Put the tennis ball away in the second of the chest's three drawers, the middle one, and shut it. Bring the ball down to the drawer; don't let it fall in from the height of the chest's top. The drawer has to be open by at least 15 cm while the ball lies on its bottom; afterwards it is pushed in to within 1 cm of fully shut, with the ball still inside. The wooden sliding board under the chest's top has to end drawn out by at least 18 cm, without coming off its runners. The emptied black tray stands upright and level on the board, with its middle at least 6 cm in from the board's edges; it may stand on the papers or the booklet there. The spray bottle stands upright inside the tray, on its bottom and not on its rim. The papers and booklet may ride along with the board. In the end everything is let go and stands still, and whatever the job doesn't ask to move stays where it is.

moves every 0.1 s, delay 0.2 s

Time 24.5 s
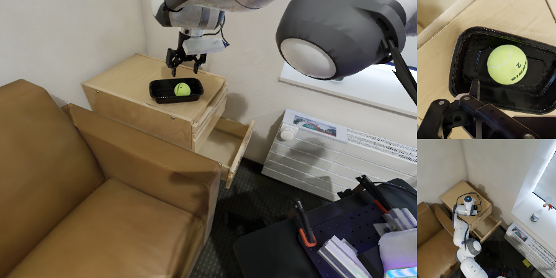C545 R480599432485598512414493450088e540506320

R490540515503500501500
R490531515503499501500
R490527515503499502500
R490524514503500502500
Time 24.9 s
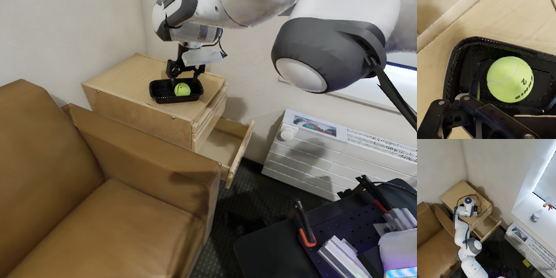C545 R479608432486599510414493450088e540512322

R490522513503500502500
R491521512503500502500
R492520511503500502500
R492519510503500502500
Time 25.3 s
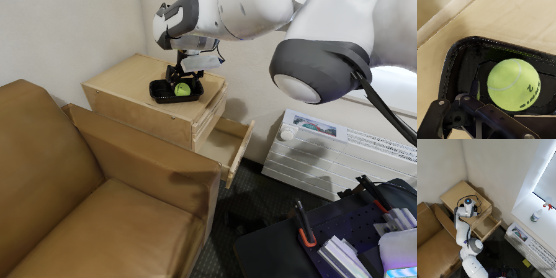C545 R478613434487599511414494450088e542517324

R492518510503500503500
R492518510502499503500
R493517510502499502500
R494514509502500502500
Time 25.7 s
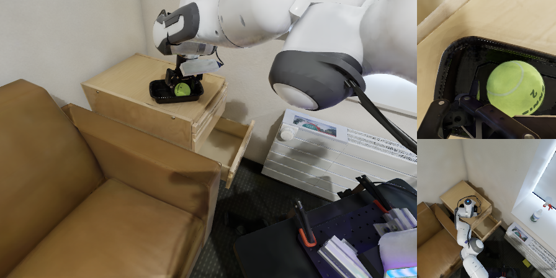C545 R477617434487598511413494450088e543521326

R495512508
R495510506
R495508505
R496508505
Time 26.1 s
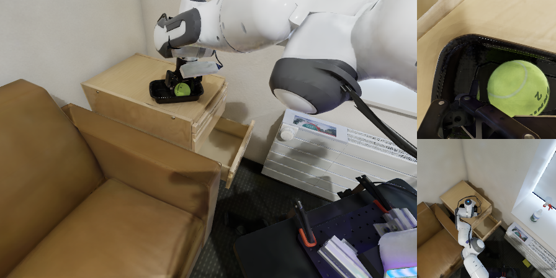C545 R477619435486598511413494450088e544523327

R496508505
R497508505
R497506504
R498503503
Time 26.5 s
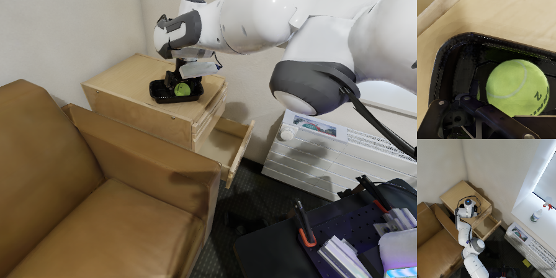C545 R476619436486598512414493450088e544525327

R498500501
R499498500
R499498500
hold
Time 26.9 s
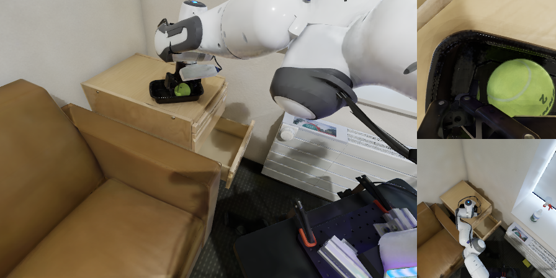C545 R476621437485598513414493450088e545527328

hold
R502499499
R502499499
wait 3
R502499499500500500460
R502499499500500500460
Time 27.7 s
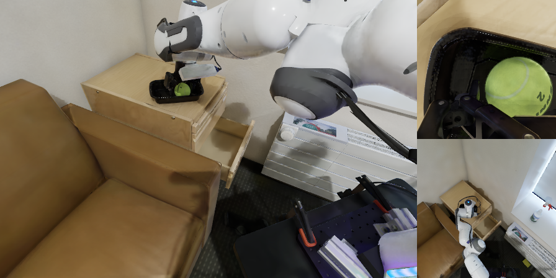C545 R475621437485598513414493450088e545527328

R502499499500500500460
R501499499500500500460
R501499499500499500460
R500499499500499500460
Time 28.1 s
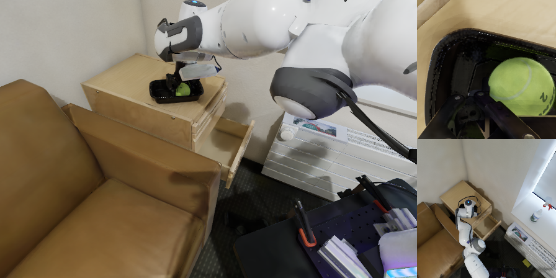C545 R476621437485598513414493450066e545527328

R500499498500499500460
R499499498500499500460
R499499499
hold
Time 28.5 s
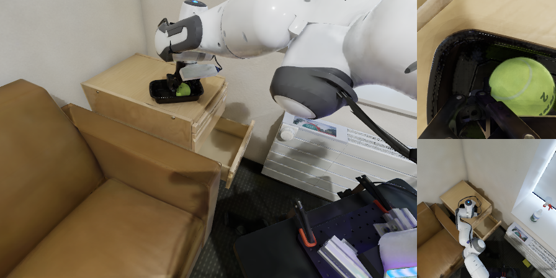C545 R476621437485598513413493450065e545526328

hold
hold
R500479500
R500458500
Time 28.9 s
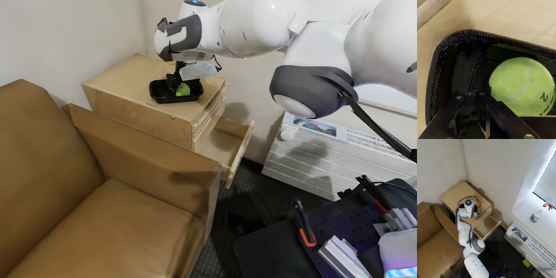C545 R476621436485598513414493450065e544525328

R500438500
R501427498
R504446495
R507470493498500497490
